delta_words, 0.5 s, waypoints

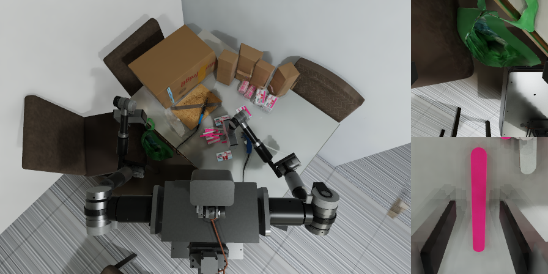R 137 1333 386, 0 100 -1, -21 1 98, 28. L -392 1241 456, 2 100 -1, 100 -2 0, 82. Camera 1354, 0 96 29, 100 0 0

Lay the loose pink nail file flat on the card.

R down 6 close 9 L tipaway 0
